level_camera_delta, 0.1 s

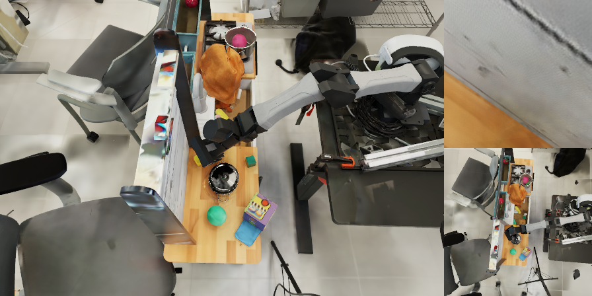R -69 900 418, -70 69 -16, -48 -30 82, 31. Camera 1033, 0 89 45, 100 0 0

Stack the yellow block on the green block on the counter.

R490467498499500505488
